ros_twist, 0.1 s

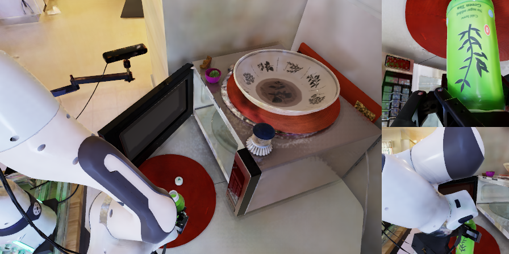R 448 -71 121, 52 56 -64, -73 69 1, 64. Camera 414 -394 851, 17 64 -74, 97 -26 0

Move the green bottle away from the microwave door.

twist: {linear: {x: 0.000, y: 0.000, z: 0.000}, angular: {x: 0.00, y: 0.00, z: 0.00}}
gripper: {position: 0.024}
